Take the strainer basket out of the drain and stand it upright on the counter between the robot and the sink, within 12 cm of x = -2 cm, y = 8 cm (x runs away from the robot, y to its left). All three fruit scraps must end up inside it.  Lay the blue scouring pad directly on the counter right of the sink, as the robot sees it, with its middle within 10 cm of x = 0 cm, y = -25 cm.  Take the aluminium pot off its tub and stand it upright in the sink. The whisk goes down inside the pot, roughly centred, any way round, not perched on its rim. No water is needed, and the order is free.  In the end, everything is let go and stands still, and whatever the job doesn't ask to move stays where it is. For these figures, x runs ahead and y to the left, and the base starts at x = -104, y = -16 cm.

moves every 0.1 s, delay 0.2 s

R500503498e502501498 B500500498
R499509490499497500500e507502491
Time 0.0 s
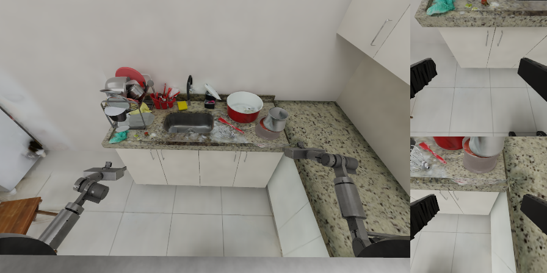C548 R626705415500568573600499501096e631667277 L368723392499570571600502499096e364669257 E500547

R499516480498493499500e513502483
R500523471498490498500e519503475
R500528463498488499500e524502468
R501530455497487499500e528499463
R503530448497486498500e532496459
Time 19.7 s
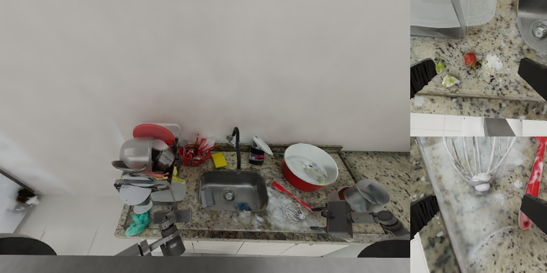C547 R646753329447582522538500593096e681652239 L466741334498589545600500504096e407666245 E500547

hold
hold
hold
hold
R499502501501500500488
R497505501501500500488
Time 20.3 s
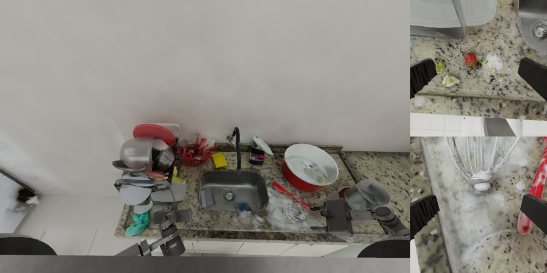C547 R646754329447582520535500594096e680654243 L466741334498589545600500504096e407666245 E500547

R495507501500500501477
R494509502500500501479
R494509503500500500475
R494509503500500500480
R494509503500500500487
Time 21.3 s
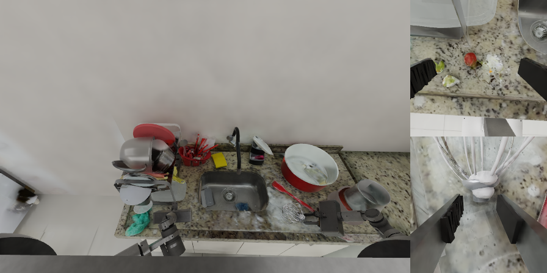C547 R641762331446582520535500594039e674658247 L466741334498589545600500504096e407666245 E500547

R499502500500500500461
R499500500500500500462
R500500501500500500480
R500500500500500500480
R500500500500500500480
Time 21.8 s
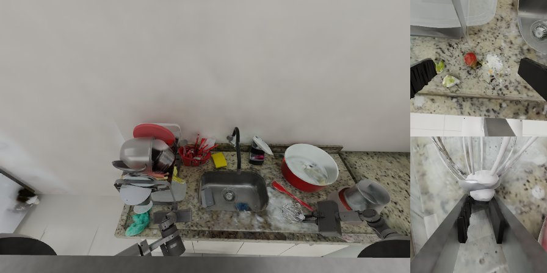C547 R640764331446582520535500594021e674658247 L466741334498589545600500504096e407666245 E500547

R499495498
R497490496
R497489494
R497488494
R498490495
R498491494
R496490493
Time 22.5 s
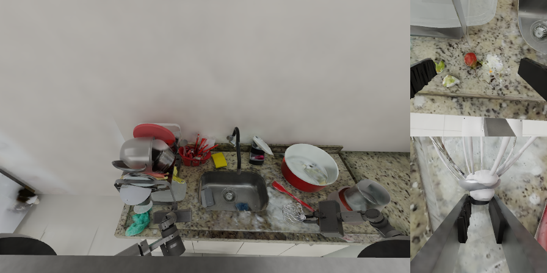C547 R638758329446582520535500594020e676656243 L466741334498589545600500504096e407666245 E500547

R496490492
R496491492
R497494495
R499497498
hold
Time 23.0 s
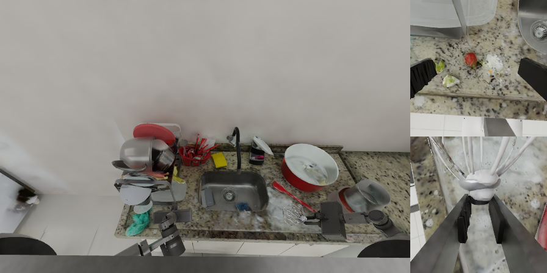C547 R636753326446582520535500594020e678654238 L466741334498589545600500504096e407666245 E500547

hold
hold
R501499502500499500490e500500502
R502496506499496498490e502501510
R505492512498492496490e505500520
R510487517498489494490e507499528
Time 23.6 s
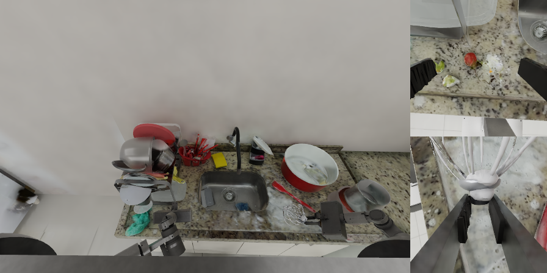C547 R636752326447583518532500595020e680654241 L466741334498589545600500504096e407666246 E500547

R519482521497488491490e508498534
R530477524495488488490e510495540
R542471527494489485490e511491544
R554465528493492481490e512488545
R564457527493495479490e514484544
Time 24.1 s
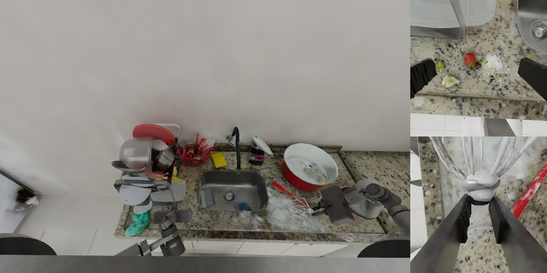C547 R650741336463593498510506599021e684651259 L466741334498589545600500504096e407666245 E500547

R571449525492499478490e514480541
R575442520492504477490e514478538
R573436514493507478490e515476531
R567435506493510479490e514476526
R559437500495512481490e513478521
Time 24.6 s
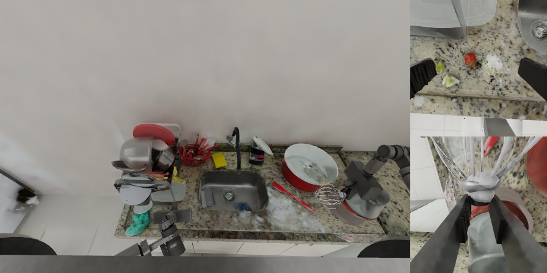C547 R689712345504598480517519597020e692641280 L466741334498589545600500504096e407666245 E500547

R548442496496513484490e511480515
R537452493496512488490e509483512
R525465494498509492490e507488508
R513480496499505495490e504493503
R505493499e501498501
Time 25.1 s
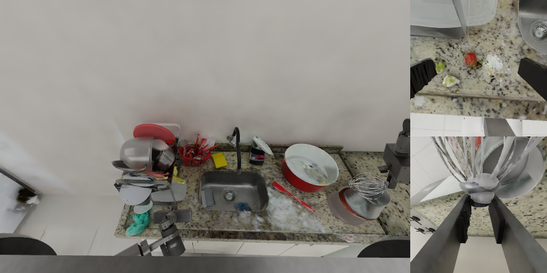C547 R714684342525591467544520588020e697631288 L466741334498589545600500504096e407666245 E500547

hold
hold
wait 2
R503503500499504498490e498501503
R511507501498512490490e492502513
R519507502496520482490e487503523
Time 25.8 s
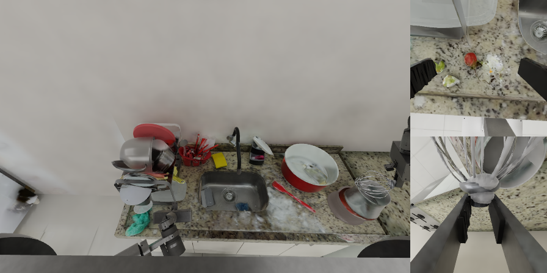C547 R716682341526590465548519586020e697630291 L466741334498589545600500504096e407666245 E500547

R522503502496523478490e484500529
R520497504497519478490e485498527
R513495503498511485490e490498519
R504497502499504495490e496499507
hold
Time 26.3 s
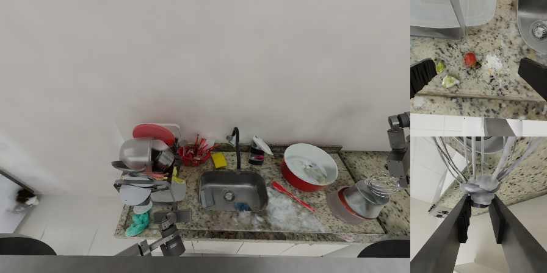C547 R726683342541575449577502564020e691630301 L466741334498589545600500505096e407666245 E500547

hold
hold
hold
R502506499
R503512499
R503513499
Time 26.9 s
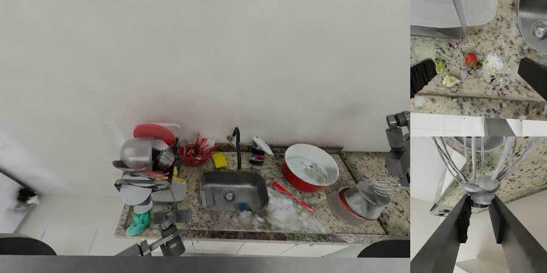C547 R727684342542574447578500562020e690630303 L466741334498589545600500504096e407666245 E500547

R504512498
R503513499
R501514499
R500513499
R501513500
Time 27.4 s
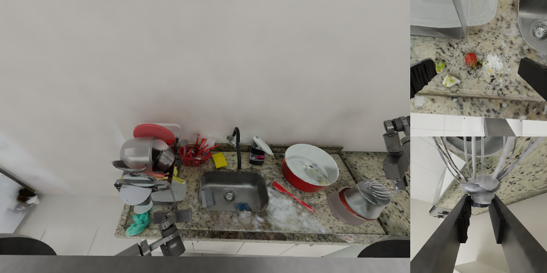C547 R729691342542574447578500562021e689632302 L466741334498589545600500504096e407666245 E500547

R501514500
R501514499
R501511499
R500511499
R500513500
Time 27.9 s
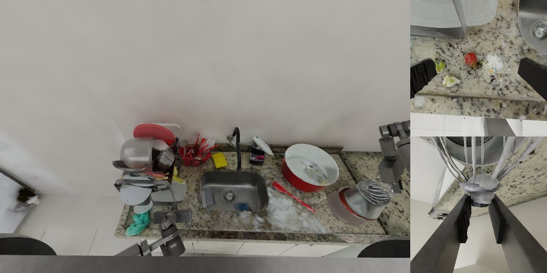C547 R729698342542574447578500562020e687633303 L466741334498589545600500504096e407666245 E500547

R500514500
R499514500
R499513500
R500513500
R500508500
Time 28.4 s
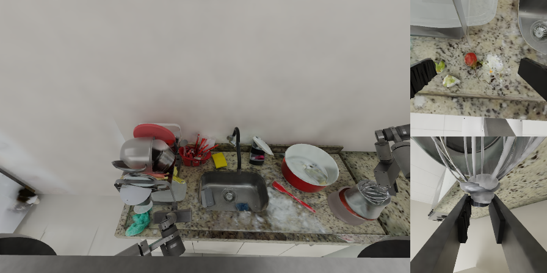C547 R729705342542574447578500562020e685635304 L466741334498589545600500504096e407666245 E500547

R499508500
R500512500
R500510500
R500507500
R500507500
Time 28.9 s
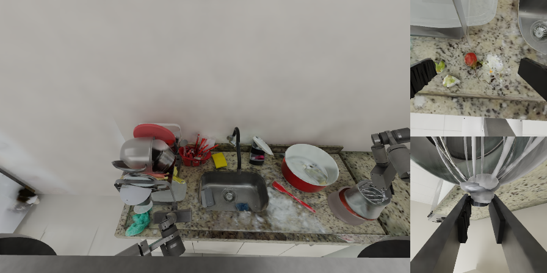C547 R729711342542574447578500562020e683636305 L466741334498589545600500504096e407666245 E500547

R500504500500500500528
R499501500500500500528
R500500500500500500513
hold
hold
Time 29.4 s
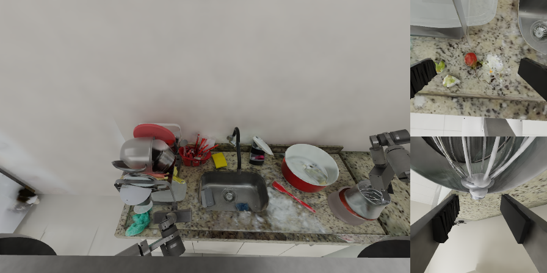C547 R729713342542574447578500562048e682636306 L466741334498589545600500504096e407666245 E500547

hold
R498496502
R496491505
R495489506
R495489506
R496489506
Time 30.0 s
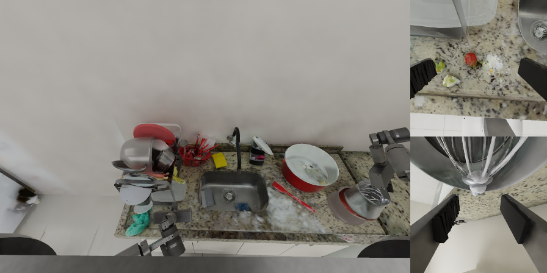C547 R728709343542574447578501562048e682635306 L466741334498589545600500504096e407666245 E500547

R496489506
R496489506
R496490505
R498496503
hold
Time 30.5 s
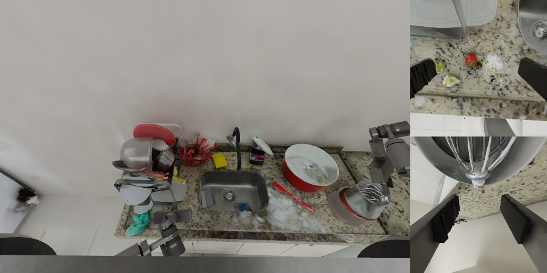C547 R725703346542574447578501562048e682634308 L466741334498589545600500504096e407666245 E500547

hold
hold
R488503508502499500500e495504501
R455510530508496500500e480512506
R414517550514494502500e461521510
R379518557518494506500e446526511
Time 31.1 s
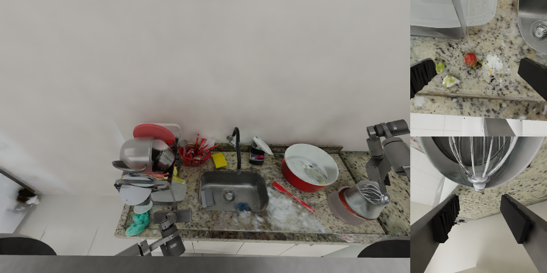C547 R717705352543577453577496564048e675637309 L466741334498589545600500504096e407666245 E500547

R358513552520495509500e436528508
R354506538520497511500e434527502
R366498523517500513500e438522497
R395493511513501512500e450516495
R436494504508501507500e470509495
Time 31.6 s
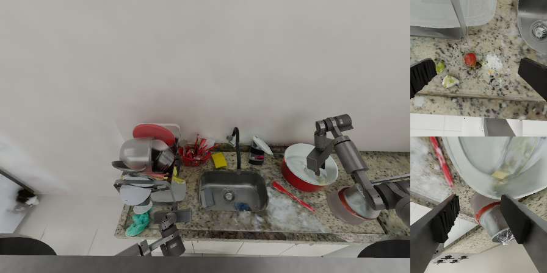C547 R644709378530594487575485565048e649649312 L466741334498589545600500505096e407666245 E500547

R477498500502501502500e489503499
R497500500
hold
hold
hold
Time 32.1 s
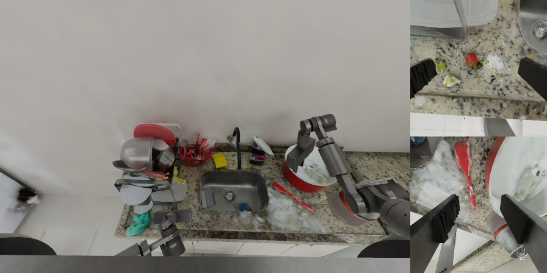C547 R628708379525597493576485563048e637653311 L466741334498589545600500504096e407666245 E500547

R497504501e500501499
R489514503502501501500e497503497
R479526504505502502500e494506493
R469538503505503503500e491508491
R461548501506505504500e488508491
R455554497507506505500e487509488
R450557492506507506500e485510487
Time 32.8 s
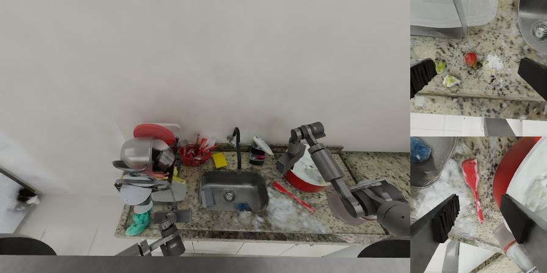C547 R614725382520598501581483556048e633656308 L466741334498589545600500504096e407666245 E500547

R448558487506509508500e485509487
R449557482506510509500e486510485
R453553479505511509500e486509485
R458547478504511508500e487508487
R464540478503510507500e488506488
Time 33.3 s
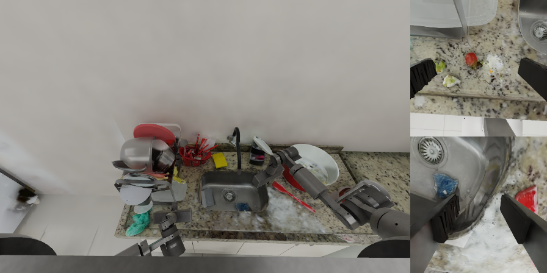C547 R589753376506599511591489540048e626660301 L466741334498589545600500504096e407666245 E500547

R471531481502509507500e491505489
R480522485502507505500e494504492
R490513491501503503500e497503495
R497505497e498501498
hold
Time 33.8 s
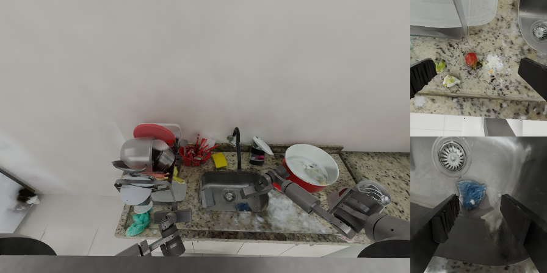C547 R572771367496598517597500524048e621663296 L466741334498589545600500504096e407666245 E500547

hold
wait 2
R499506500497501499507
R499512501494501499507
R498511503495500500500
R498511503495501500512
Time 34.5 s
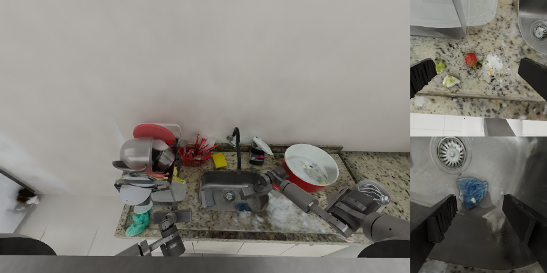C547 R572774367497599512597500523054e616661299 L466741334498589545600500504096e407666245 E500547

R498512502494501499512
R497511503494500499500
R497511503494501500500
R496509503494501500500
R498513503495500500512e478497523 L501503500
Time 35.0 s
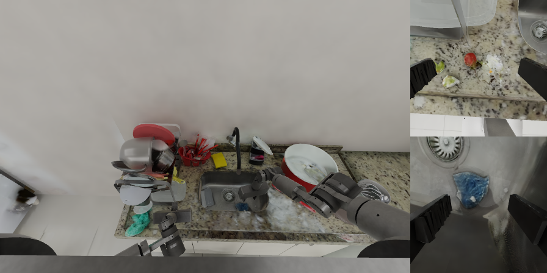C547 R572780368498600501598502521066e602653311 L466740334498589545600500505096e407668245 E500547

R498514504494501500512
R498511503496501500500 L500496499
R499510503496500499500 L500494499
R498510503495500499500 L500493500
R499512503495501499500 L500492500
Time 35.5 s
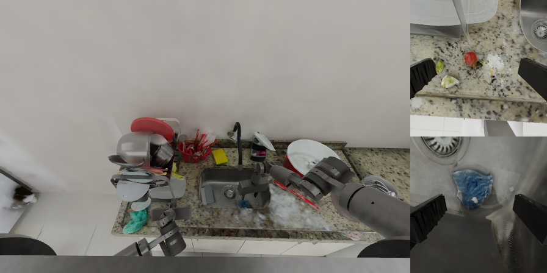C547 R567773372498600491598504521078e591642323 L462730337498589545600500505096e405666247 E500547

R500509502496500499500 L499491499
R499509503496500499511 L499490499
R499510503496501500511 L500491499
R500510502496500500500 L499490500
R499510503497500500500 L499490499
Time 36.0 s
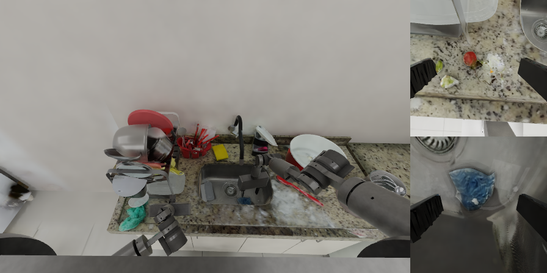C547 R568766369499599483598505519089e591639324 L463719335498589545600500504096e408666244 E500547

R499509502497501500500 L500490499
R499508502497501499500 L499490499
R499507502498500499500e500518502 L499490499
R500507502498500500500e502518500 L499491499
R502507501 L499490499
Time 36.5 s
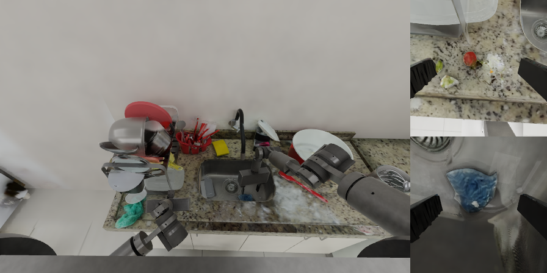C547 R568757374499597478598505518089e591633330 L464706337498589545600500505096e413663247 E500547

R500505501499500500500 L500491500
R499503500497500500507 L499490500e510511503
R499505501498500500507 L500494500
R500505502 L500496499
R500503501498500499500 L499493499
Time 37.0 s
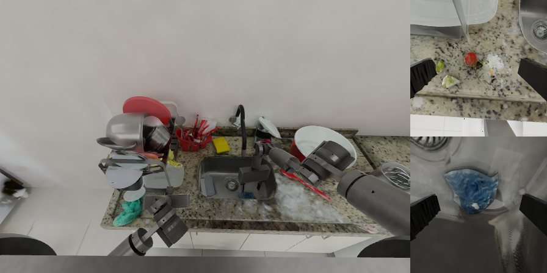C547 R568752373499597475598506517095e591632330 L464698337499589545600500504096e415661248 E500547

R500504501 L500495500
R500504501 L500496500e504503501
R500503500499500500500 L499494500
R500503501 L500495500
R500504501499500500500 L500498500
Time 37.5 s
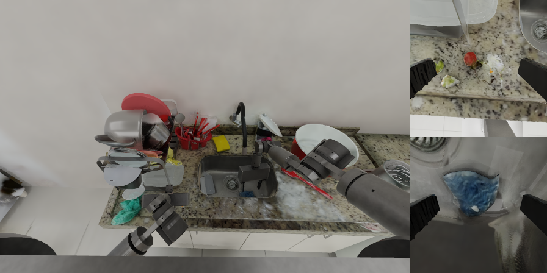C547 R570749372500596472598505518095e593629330 L466692335498589545600500505096e420659246 E500547

R500502500 L499497500
R499503501499501500500 L500498500
R499503501 L500496499
R500504501499500500500e502512501 L501498500
R500503500 L500497500
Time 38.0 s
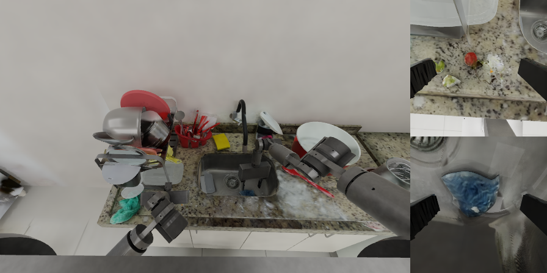C548 R563749377500596471598506518095e586631336 L459692339498589545600500506096e416661250 E500547

R501504501 L500498500
L500496500
L500497500e505504502
L500498500e504504502
R502502500e492495504
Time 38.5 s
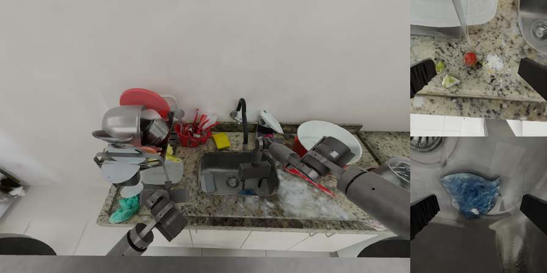C547 R565745375500595470598506517095e589628334 L461686338498589545600500505096e418658250 E500547

Re491493504
R495497502e491499501
R502500504e492502499
R504501503e492503498
R504501502e491501499
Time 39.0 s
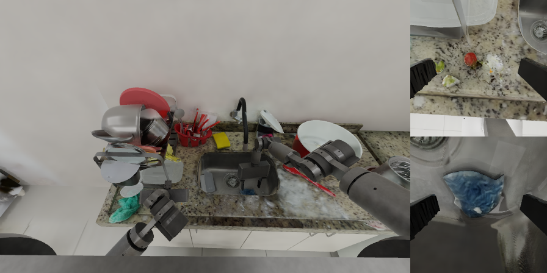C547 R564744374499595470598506518096e591628334 L461685338498589545600500505096e419658250 E500547

R502501502e490500499
Re488501499
Re489502498
Re490503498
Re490503498
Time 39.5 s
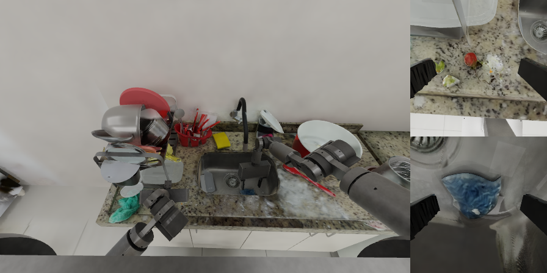C547 R565744375500595470598506517096e591628335 L461685338498589545600500505096e419658250 E500547

Re490502498
Re490502499
Re491502498
R500501500e500502499
R499504501502500500500e503507496
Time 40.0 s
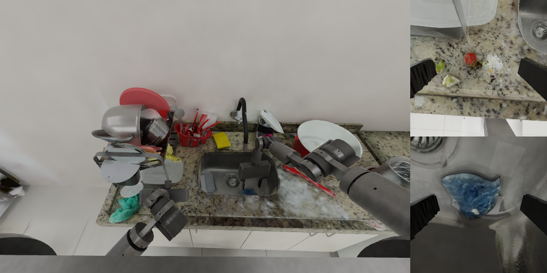C547 R565744375500595470598506517096e591629334 L461685338498589545600500505096e419658250 E500547

R498507502503500499500e508515492
R498508501504500499500e511520489
R498511500505500500500e514524484
R497511497506500500500e515524482
R497509496507500500500e517526479
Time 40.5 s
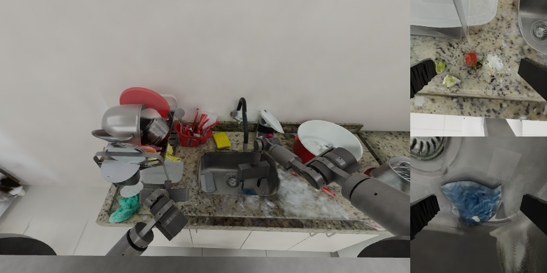C548 R566750373501597476598504518096e597638327 L463688335498589545600500505096e421661247 E500547

R499507494507500500500e519526477
R498505491507500500500e519526476
R498502488507500500500e519524475
R499501487506500500500e518522476
R499500487505500500500e516518479
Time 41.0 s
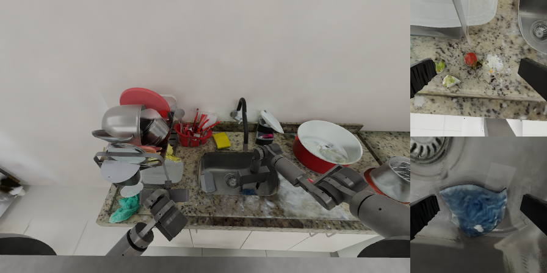C547 R563750374501600492599500517096e605650317 L461685338498589545600500505096e419658250 E500547

R498498487505500501500e515515481
R498498488503500501500e512512485
R498500491e506506492
R497500494e502503497
R497500496
